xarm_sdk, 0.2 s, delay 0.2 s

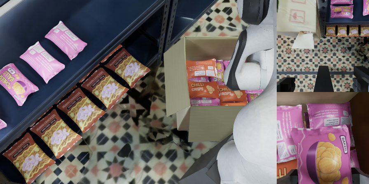R 120 -704 265, -19 -15 -97, -79 -57 25, 61. L 329 272 868, 0 1 -100, 0 -100 -1, 78. Camera 139 -9 1316, 26 -28 -93, -73 -69 0
right.set_servo_cartesian([120.2, -704.0, 265.3, 165.7, -0.6, -54.1])
right.set_gripper_position(664)
left.set_servo_cartesian([329.1, 271.9, 867.9, -179.5, 0.1, 0.0])
left.set_gripper_position(850)

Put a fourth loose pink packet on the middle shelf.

right.set_servo_cartesian([118.1, -697.6, 273.1, 165.7, 0.1, -54.3])
right.set_gripper_position(652)
